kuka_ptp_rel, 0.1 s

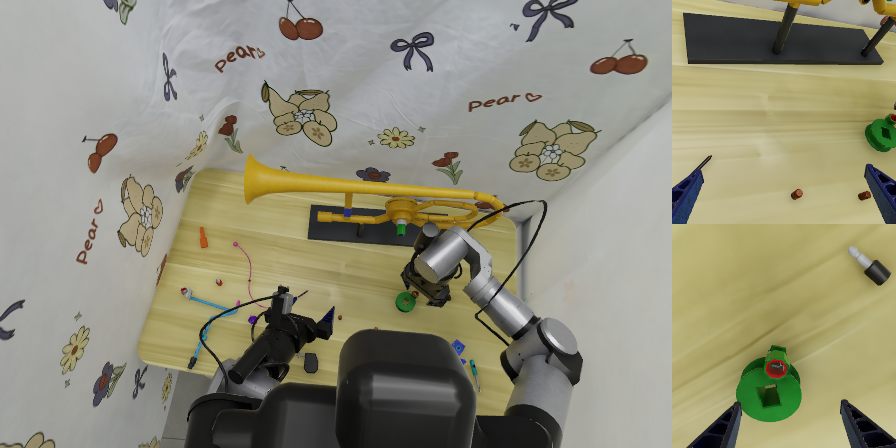R joints -53 -37 45 -85 -57 91 -6, 385 -152 75, 3 -1 -100, -59 -81 -1, 62. L joints 27 21 -16 -140 21 42 80, 316 118 154, 78 -39 -49, -25 -91 33, 103. Camera 20 56 1292, 41 2 -91, 7 -100 1

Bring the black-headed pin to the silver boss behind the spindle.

R: PTP_REL {A1 -0.01, A2 -0.78, A3 0.01, A4 -0.46, A5 -0.39, A6 -0.12, A7 -2.41}
R: GRIP(57.0)
L: PTP_REL {A1 -1.94, A2 -0.47, A3 -0.08, A4 0.74, A5 1.19, A6 0.82, A7 -0.90}
